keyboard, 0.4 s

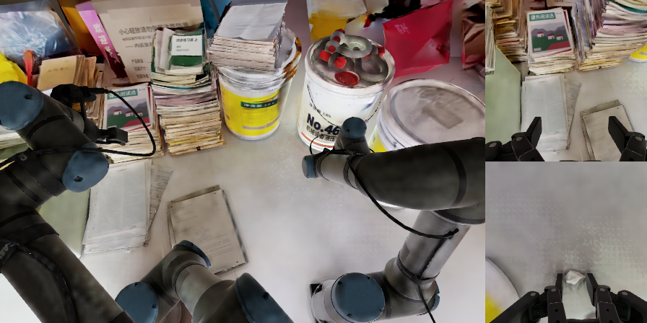R 379 989 624, 8 99 14, -87 0 49, 35. L -362 584 443, -2 89 45, 100 -2 8, 87. Camera 1005, -1 84 55, 100 1 0

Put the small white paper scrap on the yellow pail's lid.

R> a1 f3
